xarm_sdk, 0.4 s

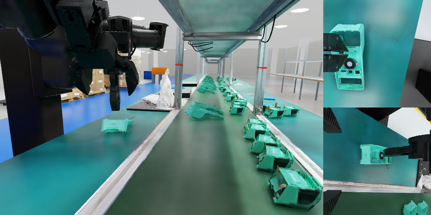R 290 -293 160, -14 63 -77, 98 21 -1, 108. L 217 -109 92, 0 1 -100, -20 98 1, 5. Camera 560 -832 238, -22 96 -18, 97 23 0
right.set_servo_cartesian([290.1, -293.0, 160.4, -179.6, -39.8, 101.7])
right.set_gripper_position(850)
left.set_servo_cartesian([217.0, -108.6, 92.5, 179.7, 0.2, -168.2])
left.set_gripper_position(37)

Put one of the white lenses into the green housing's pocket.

right.set_servo_cartesian([290.0, -293.1, 160.4, -179.6, -39.8, 101.6])
left.set_servo_cartesian([212.9, -114.1, 74.1, 179.7, 0.2, -168.1])
left.set_gripper_position(0)
